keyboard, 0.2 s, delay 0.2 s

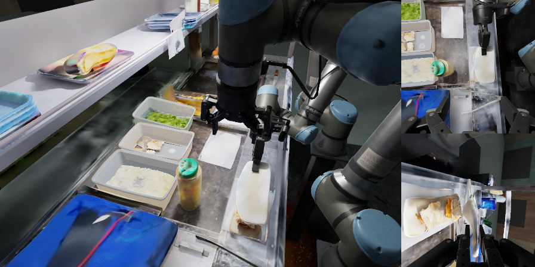R 182 571 560, -23 47 -85, -11 -88 -45, 17. L 80 345 444, 8 97 22, 94 1 -35, 88. Camera 740, 0 60 80, 100 0 0

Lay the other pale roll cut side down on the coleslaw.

R> f11 w1 k1 x1 L> x1
